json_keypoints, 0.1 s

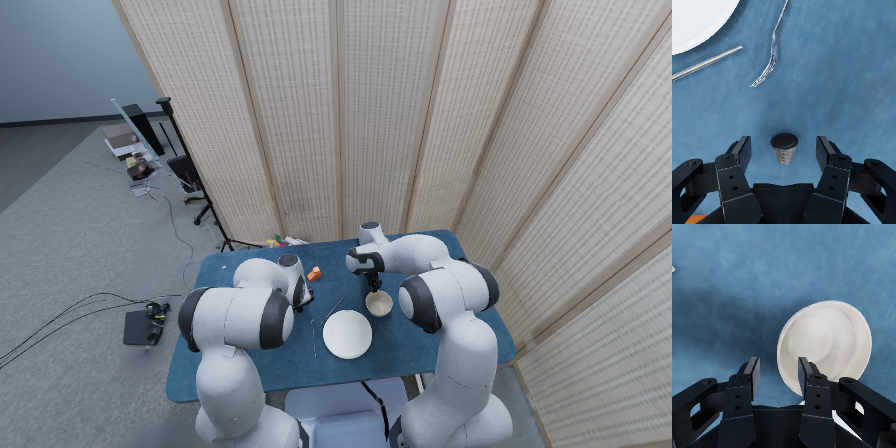R 528 -130 96, -19 -7 -98, -92 -34 21, 35. L 458 191 63, -1 0 -100, -48 88 0, 58. Camera -114 17 1136, 71 0 -71, -2 -100 -3
{"right": {"points": [550.8, -121.1, 213.5, 552.7, -120.4, 90.5, 502.3, -139.2, 101.8]}, "left": {"points": [459.0, 190.8, 183.0, 439.6, 224.9, 63.1, 476.7, 156.2, 62.9]}}

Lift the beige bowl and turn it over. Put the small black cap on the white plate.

{"right": {"points": [550.8, -121.1, 213.3, 552.7, -120.5, 90.2, 502.4, -139.4, 101.6]}, "left": {"points": [466.6, 196.2, 180.7, 445.7, 231.7, 60.9, 486.0, 160.8, 60.6]}}
